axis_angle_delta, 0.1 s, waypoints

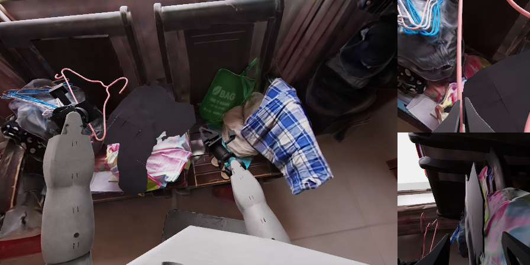R 492 104 318, 70 70 -13, -9 -9 -99, 54. L 428 522 480, 47 43 -77, 70 -72 3, 5. Base. Head 8 66. Camera 151 70 1087, 40 6 -91, 15 -99 0

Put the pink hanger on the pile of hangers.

right position: 0.5 0.1 1.1; rotation: 0.40 -0.91 -0.05 0.8; gripper: 5.3
left position: 0.0 4.6 2.4; rotation: 0.14 -0.73 0.67 1.8; gripper: 0.0
base: 0.0 0.0 0.0
head: 0.0 -0.5
